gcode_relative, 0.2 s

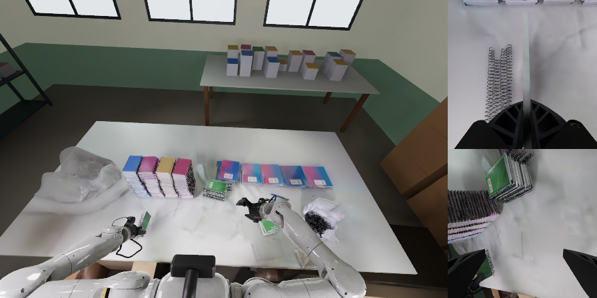R 410 -188 226, 36 61 -71, -36 -61 -71, 88. L 338 389 88, 49 -11 -86, -6 -99 9, 6. Camera -57 -70 1206, 69 0 -72, 3 -100 3

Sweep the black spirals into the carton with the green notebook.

T1 G91 G1 X0.0 Y0.0 Z0.0 A0.0 B0.0 C0.0 S89.8
T2 G91 G1 X0.7 Y1.1 Z-15.2 A0.1 B-0.2 C0.0 S3.0
